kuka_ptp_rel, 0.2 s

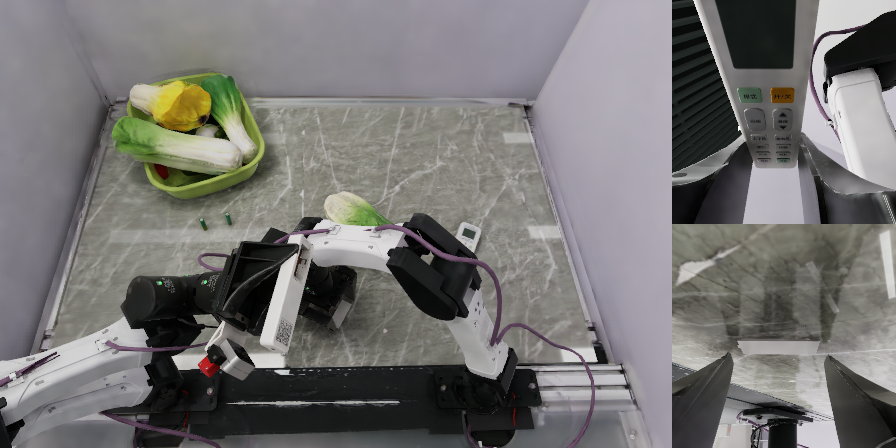R joints 59 123 86 -63 0 0, 162 -23 18, -7 -14 -99, 87 -49 0, 77. L joints -57 44 21 61 37 64, 86 46 401, -15 -86 49, -9 -49 -87, 35. Camera -186 11 961, 51 -3 -86, -2 -100 3

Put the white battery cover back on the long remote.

R: PTP_REL {A1 0.01, A2 0.49, A3 -0.15, A4 0.67, A5 0.00, A6 0.01}
R: GRIP(77.7)
L: GRIP(0.0)
